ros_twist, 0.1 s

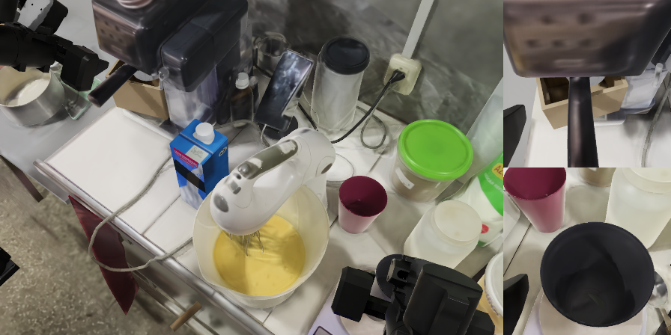R 337 -268 190, 71 20 -67, 27 -96 1, 86. L 346 365 290, 77 2 -64, 2 -100 -1, 86. Camera 47 -211 789, 46 33 -82, 59 -81 0

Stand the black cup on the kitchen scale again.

right_twist: {linear: {x: -0.024, y: -0.004, z: 0.052}, angular: {x: 0.00, y: 0.00, z: 0.00}}
right_gripper: {position: 0.086}
left_twist: {linear: {x: 0.000, y: 0.000, z: 0.000}, angular: {x: 0.00, y: 0.00, z: 0.00}}
left_gripper: {position: 0.086}
